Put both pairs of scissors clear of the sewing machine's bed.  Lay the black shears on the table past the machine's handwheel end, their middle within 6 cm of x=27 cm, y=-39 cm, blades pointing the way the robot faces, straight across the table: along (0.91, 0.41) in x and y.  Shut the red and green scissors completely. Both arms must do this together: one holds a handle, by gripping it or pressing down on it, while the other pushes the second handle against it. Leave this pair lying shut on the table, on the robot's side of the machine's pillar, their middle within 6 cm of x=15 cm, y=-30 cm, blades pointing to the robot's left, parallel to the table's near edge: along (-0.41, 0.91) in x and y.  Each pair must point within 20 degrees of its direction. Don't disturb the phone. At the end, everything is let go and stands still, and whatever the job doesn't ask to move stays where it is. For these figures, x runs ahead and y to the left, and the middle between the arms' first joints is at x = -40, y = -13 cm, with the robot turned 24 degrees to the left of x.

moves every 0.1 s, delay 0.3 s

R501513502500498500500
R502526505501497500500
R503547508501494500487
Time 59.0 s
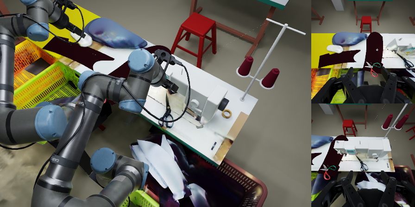C558 R511699396530588538581498442088 L403697476530588538582497442088

R504558510502493499487
R505568511502492499479
R505570512502492499490
R505571513501491500486
R504571513501491500493
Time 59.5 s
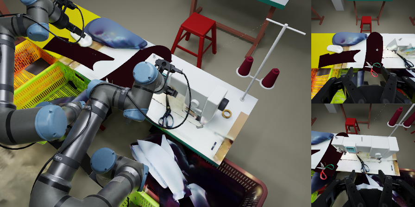C558 R512712399527587541585498447076 L403697476530588538582497442088

R505571512502491500491
R504571512502491500500
R505571512502491500500
R504571512501491500500
R505570512502492500500
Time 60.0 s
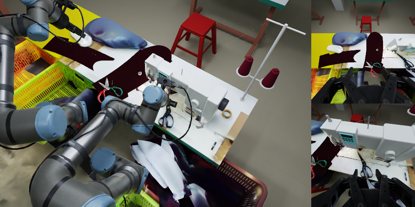C558 R515748405522585547592499460059 L403697476530588538582497442088

R505568512501492500500
R505556513501495500500
R505544514500497500500
R503522510
R501509505
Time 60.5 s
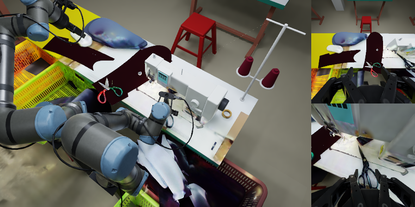C558 R517776410515584552596500471057 L403697476530588538582497442088

hold
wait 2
R501507505
R503514508
R504519511
R504517510
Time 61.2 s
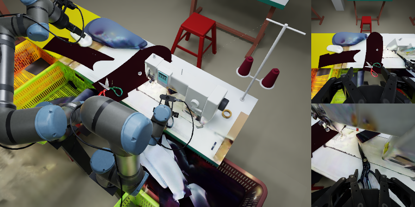C558 R518787414514584552596500474057 L403697476530588538582497442088

R502514509
R502511507
R501506504500500500488
R501503502500500500488
R500501500500500500460
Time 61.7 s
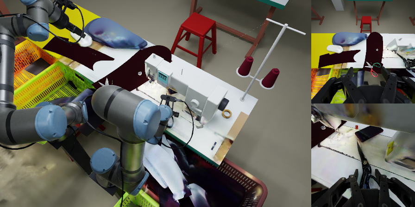C558 R519794418514584552597500474057 L403697476530588538582497442088

R500501500500500500460
R500501500500500500460
R500501500500500500468
R500493500500500500468
R500485500500500500468
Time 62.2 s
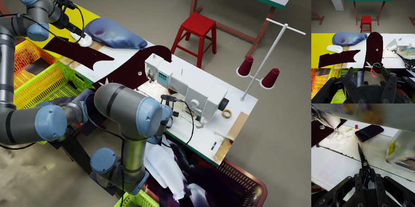C558 R519795419514584552597500474032 L403697476530588538582497442088

R500475500
R501471500
R501480500
R501490501
hold
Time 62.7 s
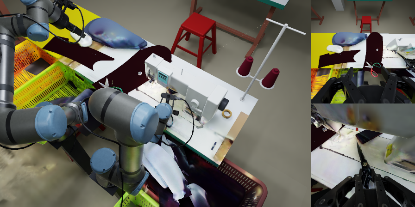C558 R519790419514584552597500474032 L403697476530588538582497442088

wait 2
R504499487 L501514495499497501491
R507500473 L503528490497493502491
R512500450 L505551482495488503476
R515501438 L506562478494485504484
R519500428500502500490 L506572474493483504470
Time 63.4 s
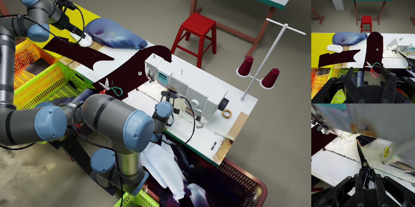C558 R519786419514584553597500474032 L403698476529588538582497443087

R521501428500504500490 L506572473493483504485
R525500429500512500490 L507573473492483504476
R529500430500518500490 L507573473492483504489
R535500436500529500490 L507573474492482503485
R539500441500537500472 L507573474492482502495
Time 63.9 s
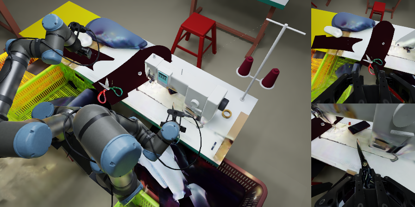C558 R528786388516584552596500470032 L406729465514593533594498466048

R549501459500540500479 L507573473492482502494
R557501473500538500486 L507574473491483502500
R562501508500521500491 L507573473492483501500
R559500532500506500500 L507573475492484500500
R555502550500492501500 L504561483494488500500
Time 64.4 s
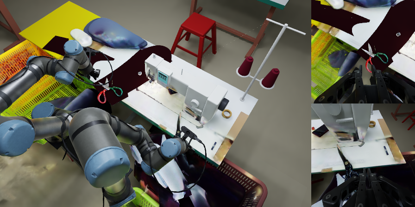C558 R546786363539584538570500429005 L409762453502597523600499493032

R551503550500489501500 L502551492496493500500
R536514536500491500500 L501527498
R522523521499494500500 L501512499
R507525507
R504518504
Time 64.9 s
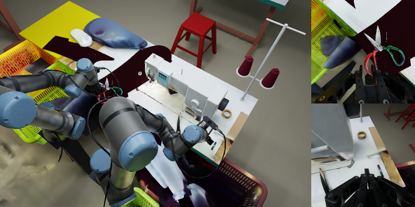C558 R572786378540584537567500426001 L411790445498599514599500512031

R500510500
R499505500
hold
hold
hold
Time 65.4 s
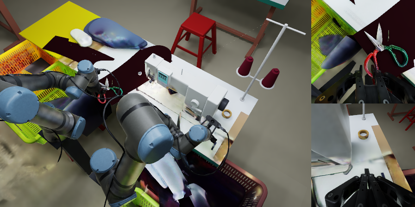C558 R576794382539584538570500428001 L411792445498599514599500513031

hold
R490490498500500500516
R480479497500500500516
R462473493500496500534
R451476492499491501523
R439486490499484502529
R437493490498481502517
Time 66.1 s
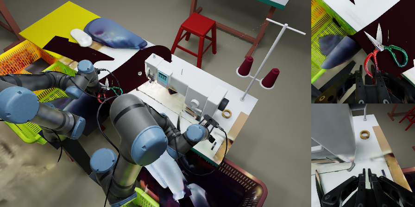C558 R571790381539584538570500429014 L411792445498599514599500513031

R435501489498479502520
R436502489498479501511
R445506492498485501511
R455508494499491500500
R476507497
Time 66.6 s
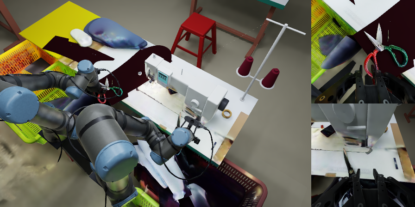C558 R544785376526586544586500449050 L411792445498599514599500513031

R490503498
hold
hold
R502508505
R504515509
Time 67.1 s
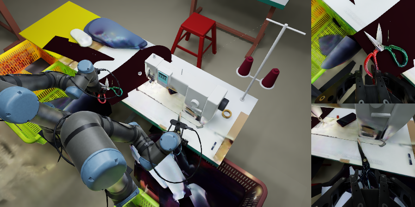C558 R529787374521587546591500459056 L411792445498599514599500513031

R505520511
R504519510
R504515508
R503512507
R502506504500500500489
R501504502500500500489
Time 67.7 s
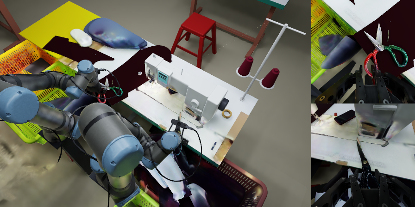C558 R531793377521587546591500459056 L411792445498599514599500513031

R501501501500500500460
R501501501500500500460
R501500501500500500460
R500500500500500500469
R500492500500500500469
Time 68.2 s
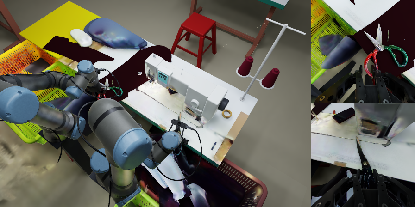C558 R531796379521587546591500459039 L411792445498599514599500513031

R500484500500500500469
R501474500
R501471500
R501479501
R501490501
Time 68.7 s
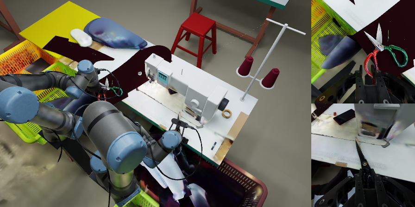C558 R531793379520587545591500459032 L411792445498599514599500513031

hold
hold
R508500489500507500490
R515500477500513500490
R528500459500526500490
R535500451500534500490
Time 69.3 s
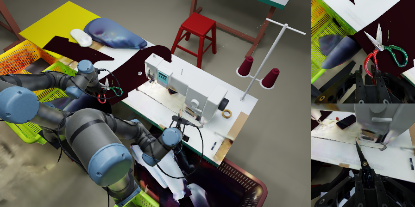C558 R531787379521587545591500459032 L411792445498599514599500513031

R547500464500536500490
R554500483500532500490
R559498516500516500490
R558498533500503500490
R500500500500500500470
